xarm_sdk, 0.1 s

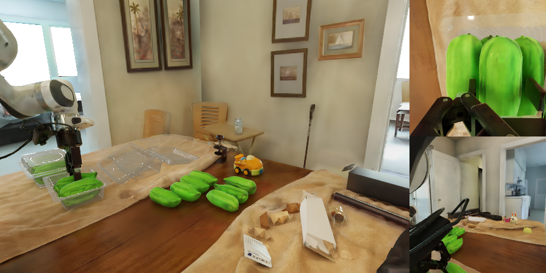R 398 428 77, -11 -47 -88, 1 88 -47, 64. Camera 201 -448 435, 64 72 -27, 75 -66 -2
arm.set_servo_cartesian([398.0, 427.5, 76.9, -151.7, -5.2, 176.4])
arm.set_gripper_position(611)

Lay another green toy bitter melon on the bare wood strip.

arm.set_servo_cartesian([401.7, 426.4, 75.0, -151.7, -5.2, 176.0])
arm.set_gripper_position(221)
